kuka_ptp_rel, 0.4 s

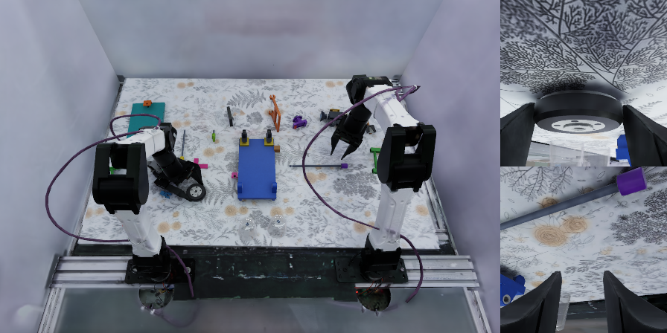R joints 4 118 101 -77 -8 32, 350 -243 94, -7 12 -99, -49 -87 -7, 31. L joints -1 105 62 -56 13 -59, 255 233 15, -14 -22 -97, 85 -52 -1, 63. Camera -194 36 937, 50 1 -86, 0 -100 -1

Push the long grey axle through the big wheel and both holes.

R: PTP_REL {A1 -0.67, A2 1.20, A3 0.92, A4 -0.41, A5 -5.88, A6 -15.79}
R: GRIP(32.1)
L: GRIP(23.1)
